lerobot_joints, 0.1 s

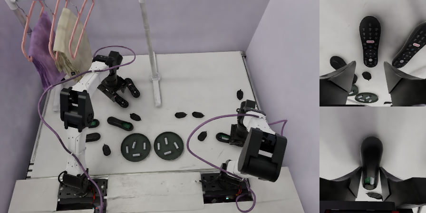R joints -22 79 38 -47 13 86, 187 -381 20, -5 -21 -98, -96 29 -2, 40. L joints -17 132 117 -70 -11 -65, 438 174 67, 14 15 -98, 74 -67 0, 65. Camera -166 -26 967, 50 -1 -86, -5 -100 -1
{"right_j1.pos": -21.6, "right_j2.pos": 79.5, "right_j3.pos": 38.0, "right_j4.pos": -46.9, "right_j5.pos": 12.7, "right_j6.pos": 85.8, "right_grip.pos": 46, "left_j1.pos": -16.8, "left_j2.pos": 132.3, "left_j3.pos": 117.2, "left_j4.pos": -70.1, "left_j5.pos": -11.1, "left_j6.pos": -64.5, "left_grip.pos": 76}

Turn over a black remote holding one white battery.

{"right_j1.pos": -21.6, "right_j2.pos": 79.5, "right_j3.pos": 37.7, "right_j4.pos": -47.7, "right_j5.pos": 12.8, "right_j6.pos": 85.9, "right_grip.pos": 77, "left_j1.pos": -16.9, "left_j2.pos": 132.0, "left_j3.pos": 115.6, "left_j4.pos": -67.4, "left_j5.pos": -11.1, "left_j6.pos": -64.6, "left_grip.pos": 76}
